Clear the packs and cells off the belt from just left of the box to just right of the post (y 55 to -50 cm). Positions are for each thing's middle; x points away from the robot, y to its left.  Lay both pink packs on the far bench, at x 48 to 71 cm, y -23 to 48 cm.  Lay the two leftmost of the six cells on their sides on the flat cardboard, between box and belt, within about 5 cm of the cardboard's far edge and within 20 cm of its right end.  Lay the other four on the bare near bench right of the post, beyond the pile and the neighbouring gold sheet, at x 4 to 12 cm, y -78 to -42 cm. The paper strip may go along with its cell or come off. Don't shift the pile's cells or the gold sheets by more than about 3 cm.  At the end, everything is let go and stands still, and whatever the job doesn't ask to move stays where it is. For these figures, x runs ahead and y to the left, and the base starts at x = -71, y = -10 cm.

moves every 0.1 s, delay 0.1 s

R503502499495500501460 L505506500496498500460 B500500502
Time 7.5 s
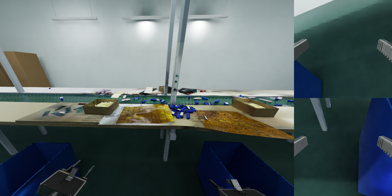C521 R599649319501565576600499500092e613626198 L400648339501540592594530485092e368623206 E500521

R504505496490499502460 L510512500492497501460
R500510493480498503470 L517521500483494499470
R496512491472498503483 L522527500476491498483
R487508492469499500494 L522519497472490495494
R479507492469499497500 L518513493470490493500
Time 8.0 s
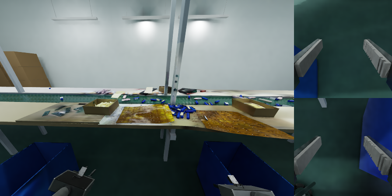C521 R599654315497587549600504499055e617635228 L407659336492567574596526487054e378634225 E500521

R481503495479499497500 L513502484470490492500
R486501497488500498500 L508494474469490491500
R493501497494500499500 L505487463471491490500
R498500499 L503482456474492491500
L501486467484495494500
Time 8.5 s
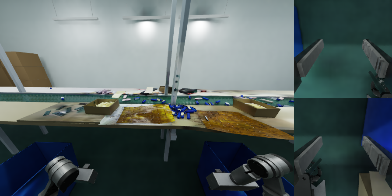C521 R592655313500597522600501498053e612635261 L411660321496597524600506496052e400639261 E500521

L500491479492498497500
Re506498500 L501496491497499499500
Re506498500
L499499502
L499499502
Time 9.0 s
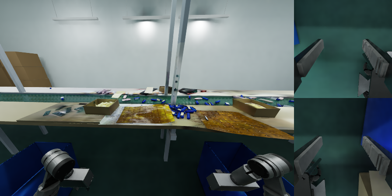C521 R592656313500598522600500498052e614635261 L411657312499599512600501499052e406637268 E500521

hold
hold
R499493500e501492501 L500492501e500492501
R500486500e500485501 L500486500e501485501
R500482500e500482501 L500482500e500482500
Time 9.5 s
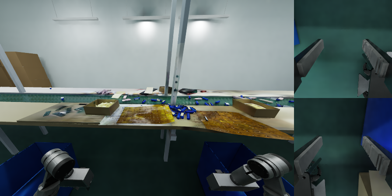C521 R592655313500598522600500499052e614634261 L411656313499599512600501499052e406636268 E500521

R500482500e500481501 L500482500e500481501
R500482500e500481501 L500482500e500481500
R500482500e500481501 L500482500e500481500
R500482500e500481501 L500482500e500481500
R500482500e500481501 L500482500e500481500
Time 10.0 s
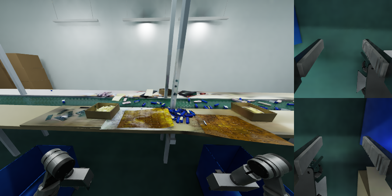C521 R595655310500598522600500499052e616635259 L414656310499599512600501499052e409637265 E500521

R500482500e500481501 L500482500e500481500
R500482500e500481501 L500482500e500481500
R500482500e500482501 L500482500e500481500
R500482500e499482501 L500482500e500481500
R500482500e500482500 L500482500e500481500
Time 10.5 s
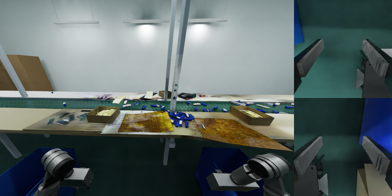C521 R595654310500598522600500498052e616634258 L414655311499599512600501499052e408636266 E500521

R500482500e500481500 L500482500e500481500
R500482500e500482500 L500482500e500481500
R500482500e500482501 L500482500e500481501
R500482500e500482501 L499482500e500482501
R500482500e500482500 L500482501e500481500
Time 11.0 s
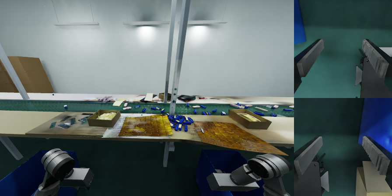C521 R597656311500598522600500499052e618635259 L416657311499599512600501499052e411637266 E500521

R500482499e500481500 L500482500e500481500
R500482499e500482500 L500482500e500481500
R500482500e499482501 L500482500e500482500
R500482500e500481501 L500482500e500481500
R500482500e500481500 L500482500e500481500
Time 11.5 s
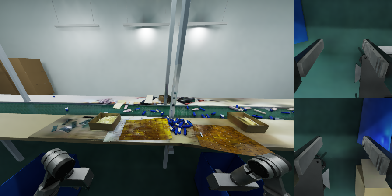C520 R596655313500598522600500500052e618634261 L415656310499599512600501500052e410637265 E500521

R500482500e500481501 L500482500e500481500
R500482500e500482501 L500482500e500482501
R500482500e499482501 L500482500e500481500
R500482500e499481500 L500482500e500481500
R500482500e500481500 L500482500e500481500
